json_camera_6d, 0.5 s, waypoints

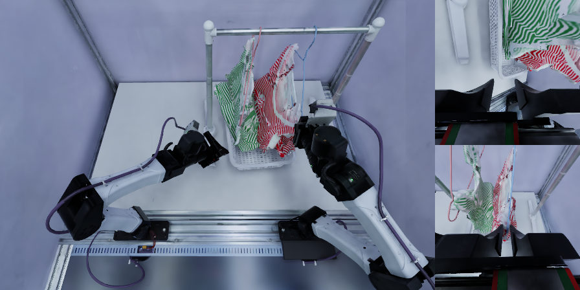R 258 -60 741, -2 -72 69, 100 -5 -2, 17. L 10 33 890, 56 -24 79, 65 -46 -60, 51. Camera 951, -2 -51 -86
{"right": {"position": [0.258, -0.060, 0.741], "rotation": [-0.043, -0.693, -0.720, 0.999, -0.045, -0.017], "gripper": 0.017}, "left": {"position": [0.010, 0.033, 0.890], "rotation": [-0.510, -0.854, 0.103, 0.653, -0.462, -0.600], "gripper": 0.051}}

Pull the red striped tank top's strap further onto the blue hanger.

{"right": {"position": [0.258, -0.084, 0.724], "rotation": [-0.039, -0.783, -0.621, 0.999, -0.034, -0.020], "gripper": 0.014}, "left": {"position": [0.010, 0.033, 0.890], "rotation": [-0.510, -0.854, 0.103, 0.653, -0.463, -0.600], "gripper": 0.052}}
